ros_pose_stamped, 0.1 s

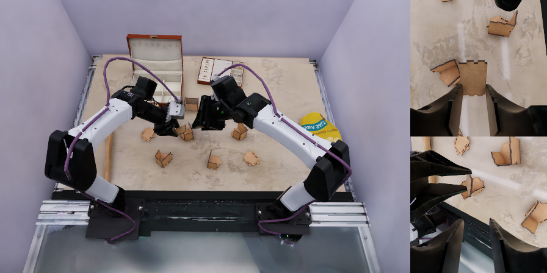R 244 12 212, 33 58 -74, 18 -81 -56, 34. L 261 95 144, -2 -79 -61, -100 3 -1, 30. Camera -193 -7 960, 47 0 -88, 3 -100 2
right_pose: {position: {x: 0.2443, y: 0.0121, z: 0.2117}, orientation: {x: -0.933, y: -0.032, z: -0.188, w: 0.307}}
right_gripper: {position: 0.0341}
left_pose: {position: {x: 0.2611, y: 0.0948, z: 0.1439}, orientation: {x: 0.624, y: -0.646, z: 0.309, w: 0.314}}
left_gripper: {position: 0.0299}

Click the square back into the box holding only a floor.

right_pose: {position: {x: 0.2498, y: 0.0158, z: 0.2095}, orientation: {x: -0.931, y: -0.023, z: -0.199, w: 0.304}}
right_gripper: {position: 0.0331}
left_pose: {position: {x: 0.2575, y: 0.0738, z: 0.1623}, orientation: {x: 0.573, y: -0.665, z: 0.339, w: 0.339}}
left_gripper: {position: 0.0000}
